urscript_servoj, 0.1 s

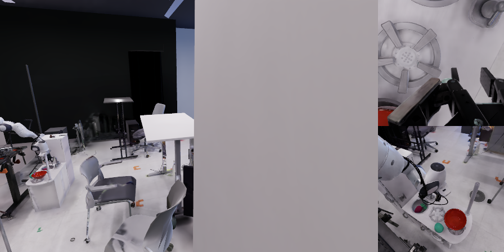R joints 8 82 -5 -69 25 153 47, 690 51 112, 7 12 -99, 88 46 12, 34. Camera 1980 -2633 1281, 22 94 -26, 97 -23 0
servoj([0.1340, 1.4233, -0.0945, -1.1969, 0.4437, 2.6772, 0.8148])
rq_move(156)

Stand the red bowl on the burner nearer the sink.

servoj([0.1464, 1.4284, -0.1265, -1.1627, 0.3329, 2.6158, 0.6556])
